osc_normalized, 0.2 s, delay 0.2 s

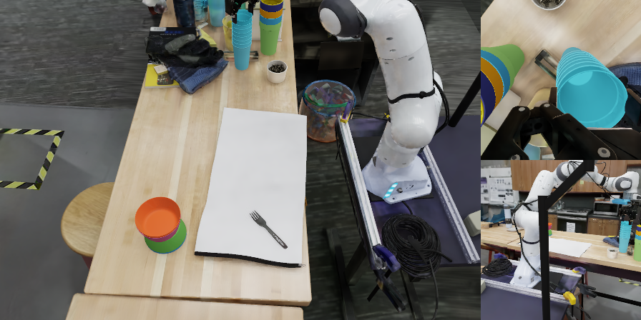R 425 -548 222, 1 0 -100, 79 61 1, 74. Camera 515 693 1012, -4 -60 -80, -100 7 0

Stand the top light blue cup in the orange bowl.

[0.002, 0.002, 0.232, 0.000, 0.000, 0.000, 0.23]
